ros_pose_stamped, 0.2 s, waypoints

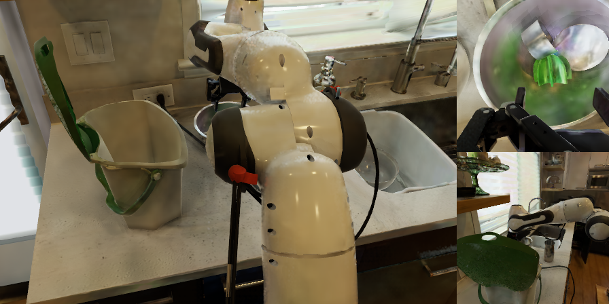R 781 -32 120, 17 7 -98, -2 100 6, 70. Camera -165 145 770, 75 -14 -64, -17 -98 1
pose: {position: {x: 0.7810, y: -0.0317, z: 0.1198}, orientation: {x: -0.008, y: 0.996, z: 0.033, w: 0.086}}
gripper: {position: 0.0700}

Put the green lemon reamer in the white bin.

pose: {position: {x: 0.7874, y: -0.0293, z: 0.1137}, orientation: {x: -0.014, y: 0.995, z: 0.052, w: 0.086}}
gripper: {position: 0.0698}
